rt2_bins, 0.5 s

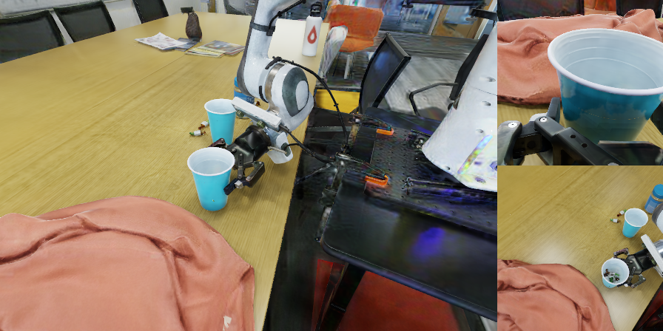R 452 188 60, 30 91 -28, 95 -30 2, 87. Camera 200 568 450, 31 -73 -60, -91 -42 4

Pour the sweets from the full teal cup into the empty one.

0 128 128 127 129 129 128 0
